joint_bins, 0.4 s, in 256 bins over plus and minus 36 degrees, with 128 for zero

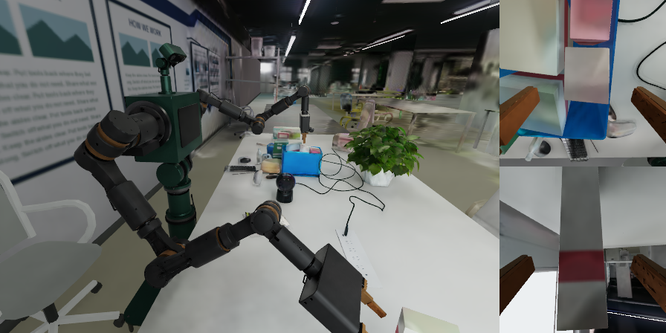R joints 132 -76 87 82 -4 -71 19, 630 -655 143, 77 -29 -58, 35 94 0, 71. L joints -153 -85 108 -65 -21 122 -14, 613 450 223, 4 0 -100, -4 -100 0, 72. Camera 429 -985 567, -9 94 -34, 100 10 0

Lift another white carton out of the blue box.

128 128 128 128 128 128 128 255 130 128 128 128 128 126 128 232
